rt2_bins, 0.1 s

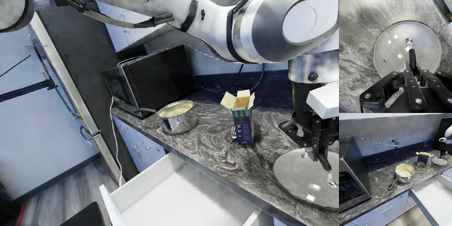R 627 -288 68, 0 -1 -100, -73 68 0, 14. Camera 270 -377 356, 46 81 -36, 77 -57 -30

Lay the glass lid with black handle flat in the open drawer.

0 125 128 132 128 128 128 255
